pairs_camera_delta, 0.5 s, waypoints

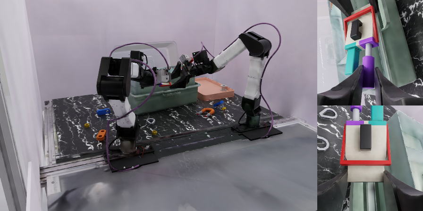R 59 -120 1402, -94 28 -21, -35 -79 51, 49. L -27 -113 1312, 58 9 81, 4 99 -14, 17. Camera 583, 0 -93 -37

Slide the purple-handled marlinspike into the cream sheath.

R: position x=+0 y=+0 z=+0 rotation rx=+0.1 ry=-0.3 rz=-0.1 grip=-43 | L: position x=+19 y=+0 z=+16 rotation rx=+0.3 ry=-0.3 rz=-0.4 grip=-17
